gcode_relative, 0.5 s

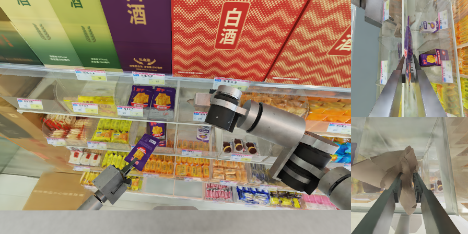R 555 -145 347, 56 -2 -83, -8 -100 -3, 16. L 325 156 284, 81 -57 -12, -14 1 -99, 6. Base. Camera 84 2 906, 59 0 -81, 0 -100 0

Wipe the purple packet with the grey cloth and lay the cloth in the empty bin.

T1 G91 G1 X0.4 Y5.6 Z16.6 A-1.3 B-7.4 C0.1 S0.0
T2 G91 G1 X0.0 Y0.0 Z0.0 A0.0 B0.0 C0.0 S0.0
